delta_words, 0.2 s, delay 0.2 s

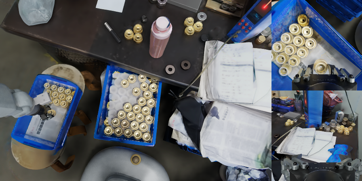R 526 536 -15, -2 59 81, 100 -2 4, 101. L -436 983 117, 0 100 0, 45 0 -89, 40. Camera 1062, 0 97 23, 100 0 0

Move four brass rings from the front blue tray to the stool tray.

L right 1 down 8 away 6 tipaway 0 close 8
